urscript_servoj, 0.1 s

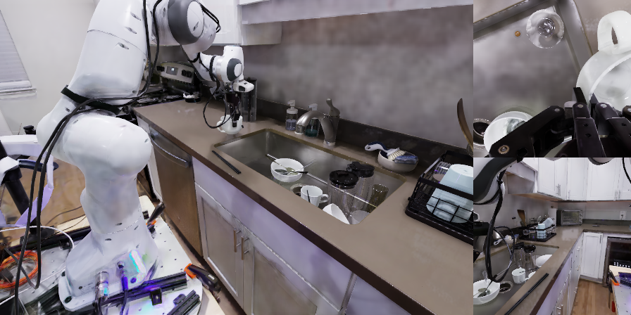R joints 26 32 5 -92 -1 127 53, 605 359 93, 3 6 -100, 36 93 6, 6. Camera -20 -506 458, 53 72 -46, 80 -60 -2
servoj([0.4566, 0.5611, 0.0819, -1.6081, -0.0243, 2.2244, 0.9279])
rq_move(237)

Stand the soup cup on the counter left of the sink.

servoj([0.5004, 0.6668, 0.0902, -1.4272, -0.0280, 2.1503, 0.9724])
rq_move(255)
